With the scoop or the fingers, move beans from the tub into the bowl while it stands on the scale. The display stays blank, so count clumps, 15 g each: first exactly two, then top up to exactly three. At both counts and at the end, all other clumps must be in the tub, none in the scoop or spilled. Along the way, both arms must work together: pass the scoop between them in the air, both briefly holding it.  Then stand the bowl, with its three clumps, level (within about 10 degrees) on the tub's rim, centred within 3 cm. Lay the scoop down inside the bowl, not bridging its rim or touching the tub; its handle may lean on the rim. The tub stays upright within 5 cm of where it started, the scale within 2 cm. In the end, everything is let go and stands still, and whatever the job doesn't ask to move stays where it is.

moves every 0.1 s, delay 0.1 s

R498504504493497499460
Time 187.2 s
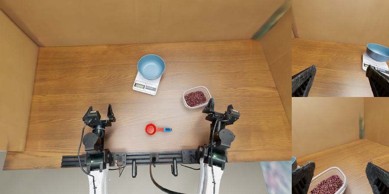C570 R588677303529502596594516472089 L439682304497509600599488504090

R496508507485494499460
R493508510480492498467
R491494511483490495485
R490489512484488494493
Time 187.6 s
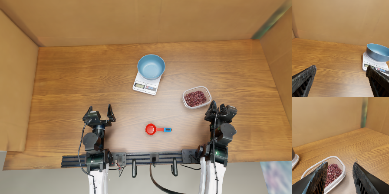C570 R587684305523526594596512473035 L439682304497509600599488504090

R491491513483488494500
R491492514483488494500
R492492515483488494500
R493492515483488494500
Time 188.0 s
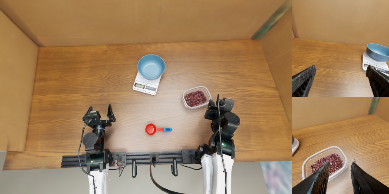C570 R585687308515550585598505480035 L439682304497509600599488504090

R491491516484487494500
R491491517484486494500
R491492518484486495500
R492493519484487495500
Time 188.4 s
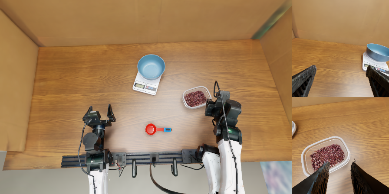C570 R583690311507571570600499491035 L439682304497509600599488504090

R492494519485487495500
R493493519485487495500
R495494520485488495500
R495495521484488495500
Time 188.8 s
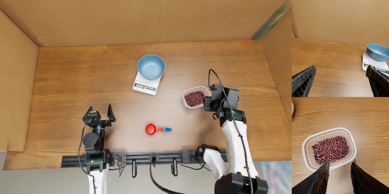C570 R580693315499587550600499504035 L439682304497509600599488504090

R496497520484488494500
R497497521484488494500
R498498521484488494500
R500496518491491495500
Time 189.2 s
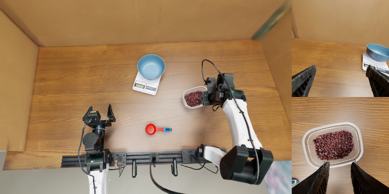C570 R578695319497597526599500515035 L439682304497509600599488504090

R500496517493491495500
R499496515492492496500
R498498517491492496500
R499498515495493497500
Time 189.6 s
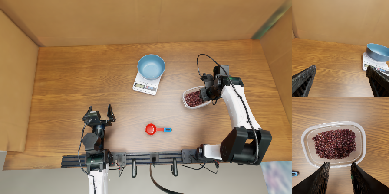C570 R577696321497599512598500522035 L439682304497509600599488504090

R500497514495493497500
R499497514494493497500
R498499516492492497500
R499500514494493497500
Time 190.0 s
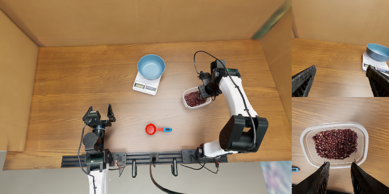C570 R576697324497600501597502526035 L439682304497509600599488504090

R500498513498494497500
R501496510501496497500
R501495510502497498500
R501496509502497498500
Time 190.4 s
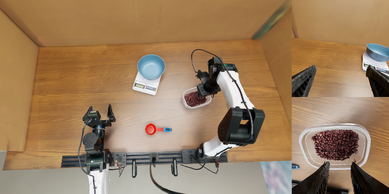C570 R576698325499600498596502528035 L439682304497509600599488504090

R500496509502497498500
R500497506501497499500
R500498504
hold
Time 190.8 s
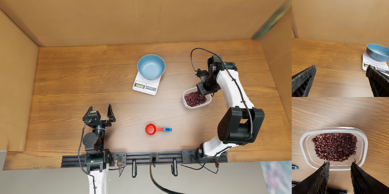C570 R576697327500600499595501531035 L439682304497509600599488504090

hold
hold
hold
R496510496500500500494
R492520493500500500494
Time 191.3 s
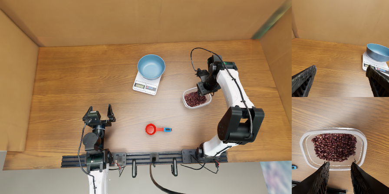C570 R576697327500600499595500531032 L439682304497509600599488504090

R487531487
R486534481
R489532483
R493528486499503500500
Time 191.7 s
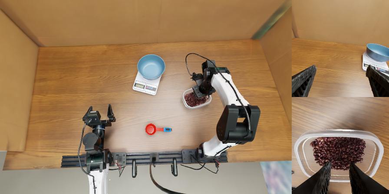C570 R572707325500600499594500534029 L439682304497509600599488504090

R496523488499503500500
R498521489499503500500
R499519490498503500500
R499518491498502500500
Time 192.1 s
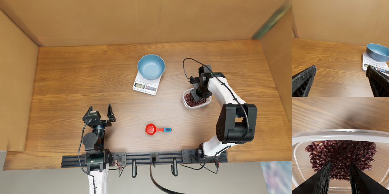C570 R571713324500600501594500533029 L439682304497509600599488504090

R499516491497502500500
R499515490497502500500
R499515490497502500500
R499516490497502500500
